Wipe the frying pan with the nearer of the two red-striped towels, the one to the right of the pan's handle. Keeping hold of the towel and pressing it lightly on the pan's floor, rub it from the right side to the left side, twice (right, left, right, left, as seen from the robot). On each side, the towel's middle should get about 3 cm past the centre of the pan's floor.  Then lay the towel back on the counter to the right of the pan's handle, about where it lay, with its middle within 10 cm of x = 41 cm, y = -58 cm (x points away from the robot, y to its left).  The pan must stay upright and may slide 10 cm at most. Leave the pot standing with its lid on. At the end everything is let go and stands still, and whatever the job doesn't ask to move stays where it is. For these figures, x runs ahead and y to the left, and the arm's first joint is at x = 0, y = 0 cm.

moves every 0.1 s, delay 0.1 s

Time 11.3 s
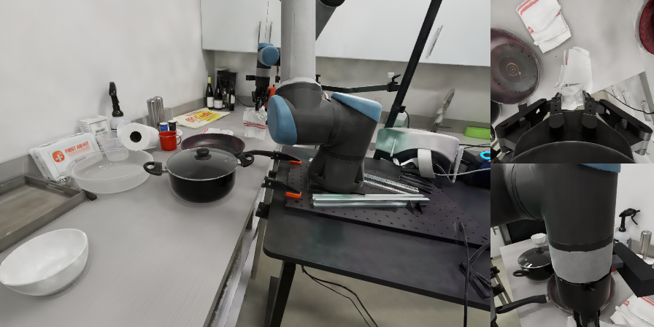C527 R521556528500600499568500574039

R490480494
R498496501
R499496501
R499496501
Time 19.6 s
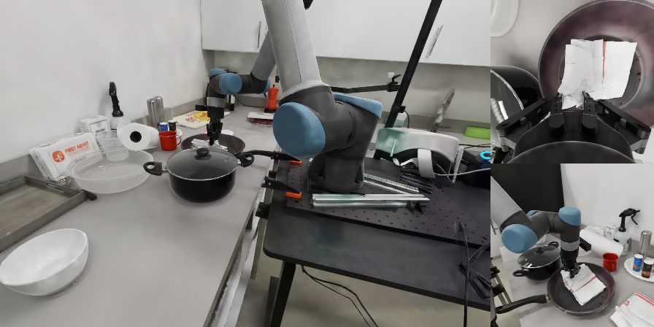C527 R469590467495598482527519594036

R500499501502498500490
R500500500503498500490
R500500500503498499490
R500500500503499499490
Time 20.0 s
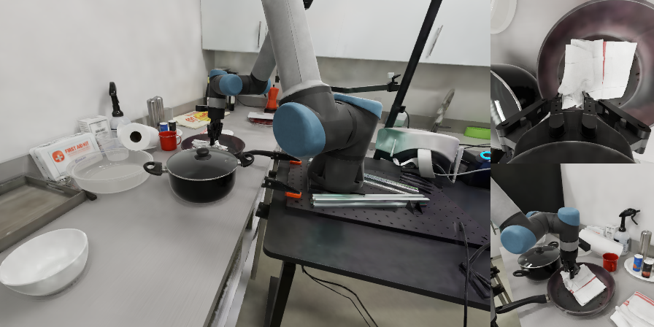C527 R470591467496599484525516595036

R500500501503499499490
R500500500
R500500500502498500490
R500501500502498500490
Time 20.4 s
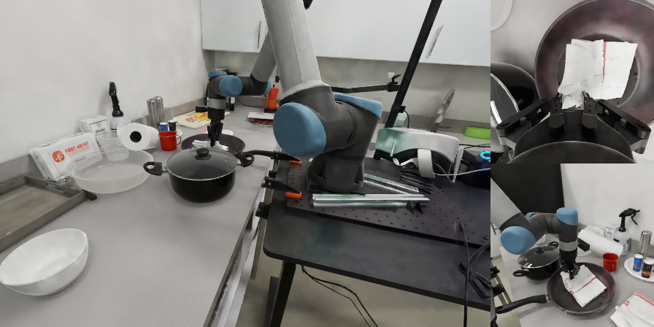C527 R470591467497599486525514596036

R500501500503498500490
R500501500503498499490
R500500500500500500490
R500500500500500500490
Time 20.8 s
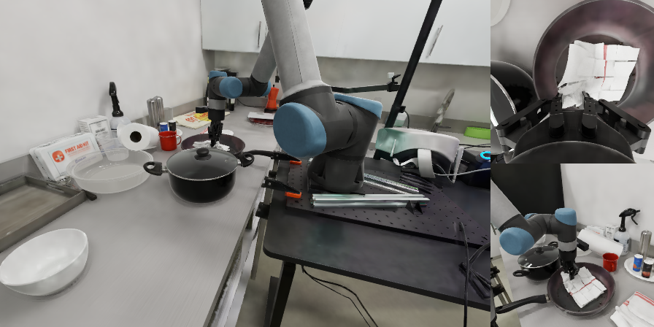C527 R470592468497599489523511597036

hold
hold
hold
hold
